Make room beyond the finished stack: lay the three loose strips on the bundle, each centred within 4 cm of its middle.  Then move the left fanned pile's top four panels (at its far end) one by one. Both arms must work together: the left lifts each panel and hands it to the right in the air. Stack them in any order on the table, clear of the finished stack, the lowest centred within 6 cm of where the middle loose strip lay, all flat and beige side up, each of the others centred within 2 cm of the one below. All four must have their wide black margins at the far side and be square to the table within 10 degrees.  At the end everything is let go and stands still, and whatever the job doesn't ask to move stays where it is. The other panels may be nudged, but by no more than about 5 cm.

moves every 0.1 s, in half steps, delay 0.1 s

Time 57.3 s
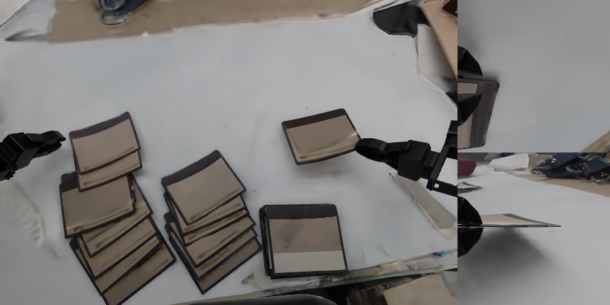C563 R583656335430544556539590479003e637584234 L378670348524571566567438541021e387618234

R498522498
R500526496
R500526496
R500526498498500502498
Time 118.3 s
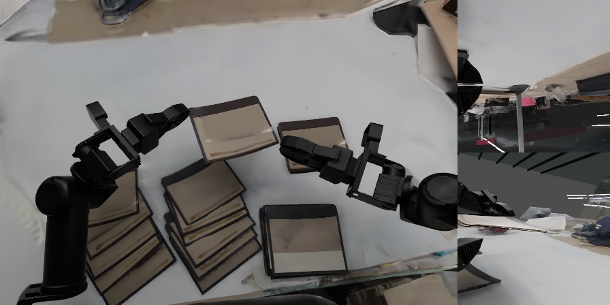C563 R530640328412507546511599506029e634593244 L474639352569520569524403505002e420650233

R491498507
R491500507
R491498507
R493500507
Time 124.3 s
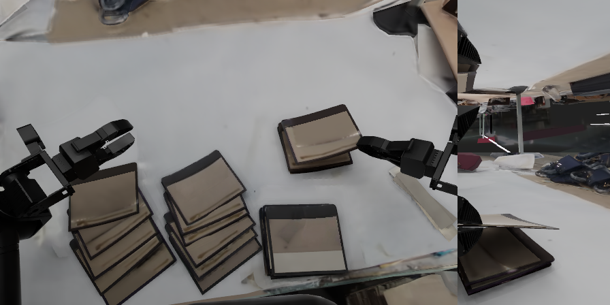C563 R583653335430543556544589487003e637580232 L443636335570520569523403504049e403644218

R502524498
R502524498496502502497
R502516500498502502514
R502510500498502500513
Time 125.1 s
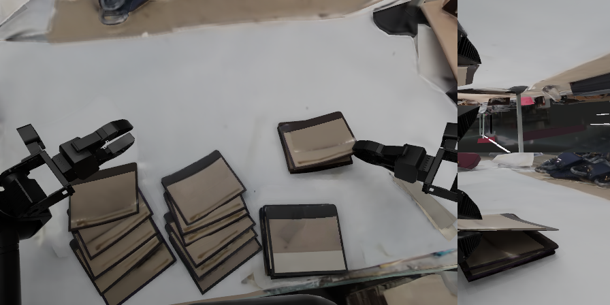C563 R583660335430543556543589485015e637583235 L443636335570520569523403504049e403644218

R502526500
R502528500
R502526500
R502528498
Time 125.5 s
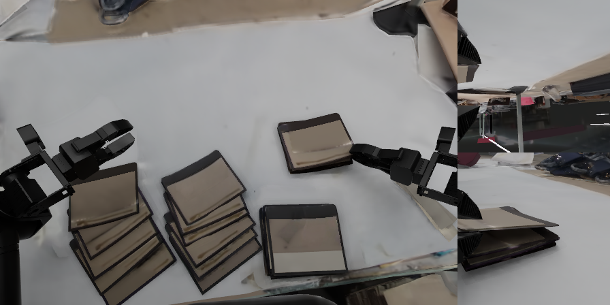C563 R583665335430543556543589485015e637585236 L443636335570520569523403504049e403644218

R506522495
R511518491
R519510488
R523504484
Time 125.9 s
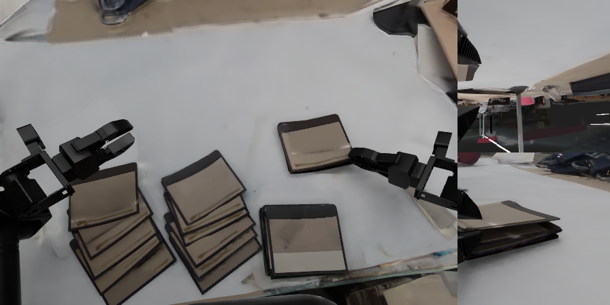C563 R584668334429543556543589485015e636586237 L443636335570520569523403504049e403644218

R528498482
R526498480
R521492484498502498507
R517484487498502498507
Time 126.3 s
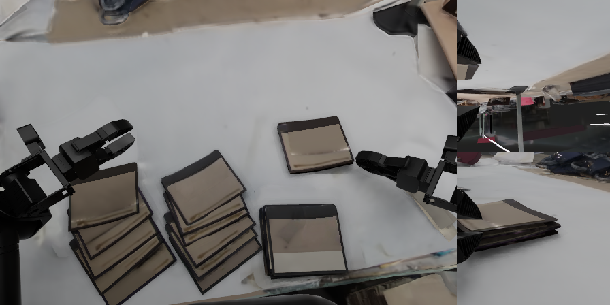C563 R589667331430543556543589485016e637584235 L443636335570520569523403504049e403644218

R511476491500500500512
R508474495500500500509
R508472495500500500513
R508470495502500500510
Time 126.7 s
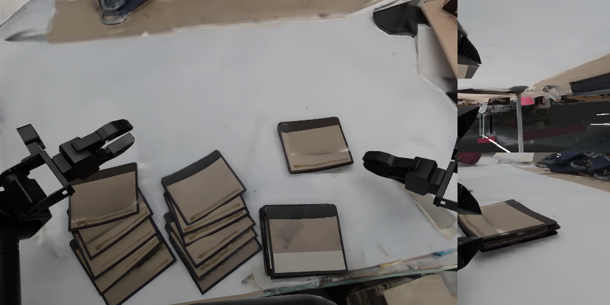C563 R591664329430544556543589484028e637581232 L443636335570520569523403504049e403644218

R508470497502500500513
R508470497500500500509
R508470497500500500513
R508472497502500500510
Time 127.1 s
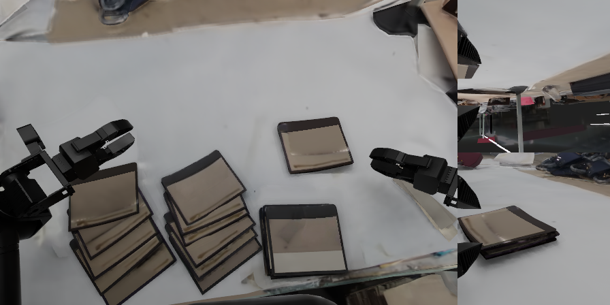C563 R592658327430544556543589484042e637578230 L443636335570520569523403504049e403644218

R504482498502500500507
R502492500
hold
hold
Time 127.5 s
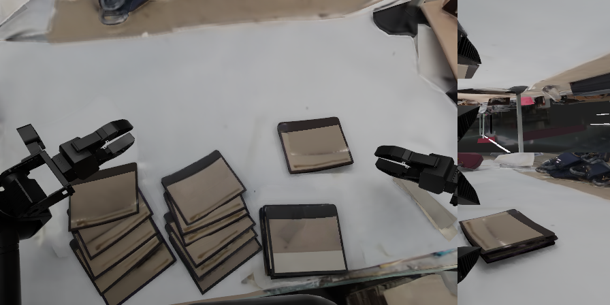C563 R593656327430544556544589485050e637577228 L443636335570520569523403504049e403644218

hold
hold
hold
hold
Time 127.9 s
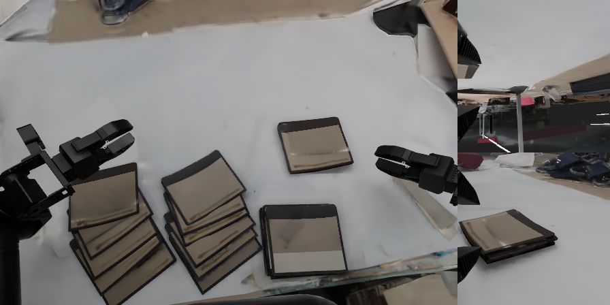C563 R593656327430544556543589485050e637577228 L443636335570520569523403504049e403644218

hold
hold
hold
hold
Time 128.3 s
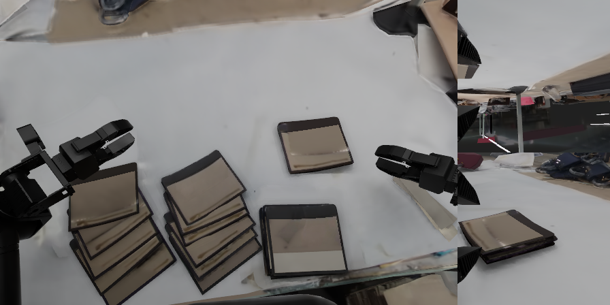C563 R593656327430544556543589485050e637577228 L443636335570520569523403504049e403644218

hold
hold
hold
hold
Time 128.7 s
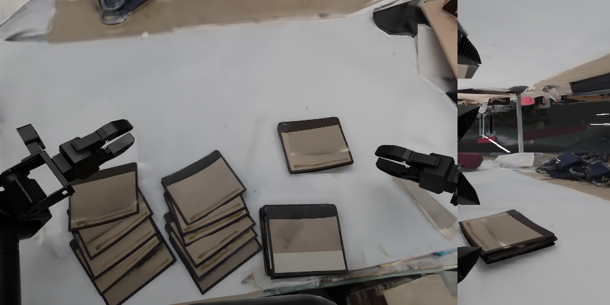C563 R593656327430544556543589485050e637577228 L443636335570520569523403504049e403644218

done
